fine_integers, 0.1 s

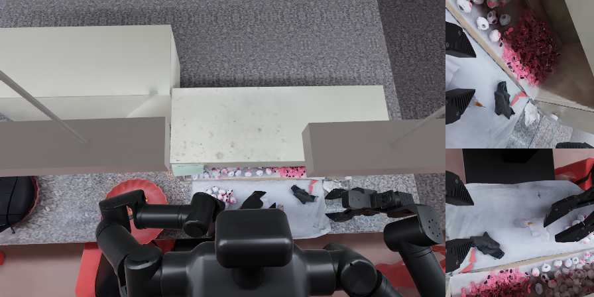R 182 -316 159, 4 42 -91, 100 -9 0, 49. L 219 -115 92, 45 -58 -68, -79 -61 1, 45. Camera 50 54 1283, 30 -1 -95, -4 -100 0
18158,-31613,15908,-20737,-18943,-4595,4882,21888,-11512,9237,23256,-11357,10152,4484

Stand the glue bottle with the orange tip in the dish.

18139,-31634,15901,-20739,-18946,-4577,5026,19234,-13191,9710,21615,-13745,9129,4603
